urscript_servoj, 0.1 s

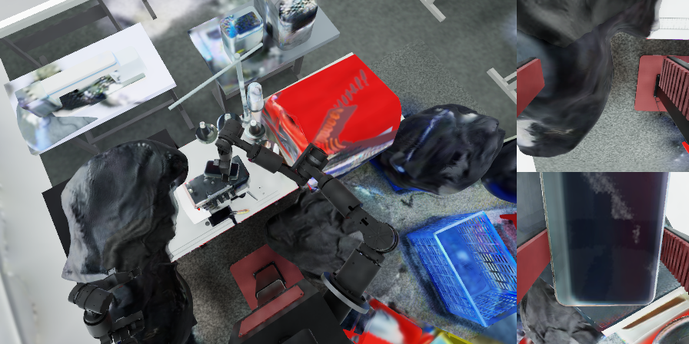R joints -22 77 77 -56 37 109 -18, 579 -116 258, 5 5 -100, 80 -60 0, 80. L joints 51 71 -95 -113 -48 143 -50, 371 476 258, -1 3 -100, 2 -100 -3, 86. Camera 231 -78 1467, 21 -13 -97, -51 -86 0
servoj([-0.3890, 1.3421, 1.3369, -0.9757, 0.6527, 1.9001, -0.3061]) # right
rq_move(18) # right
servoj([0.8870, 1.2346, -1.6514, -1.9707, -0.8304, 2.4899, -0.8726]) # left
rq_move(0) # left

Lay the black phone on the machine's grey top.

servoj([-0.3889, 1.3441, 1.3368, -0.9681, 0.6513, 1.8964, -0.3086]) # right
rq_move(65) # right
servoj([0.8850, 1.2383, -1.6465, -1.9697, -0.8280, 2.4882, -0.8764]) # left
